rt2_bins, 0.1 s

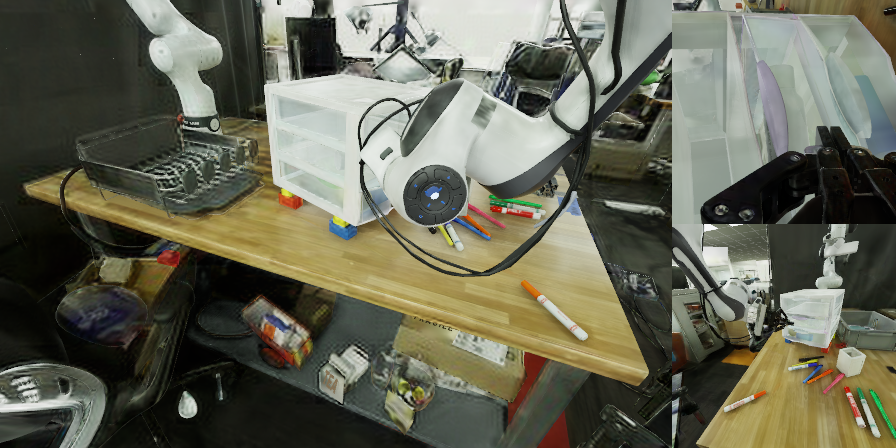R 692 117 169, 80 -49 -33, -28 17 -94, 0. Camera 180 530 445, 74 -39 -54, -46 -89 1

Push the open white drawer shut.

0 128 128 128 128 128 128 254
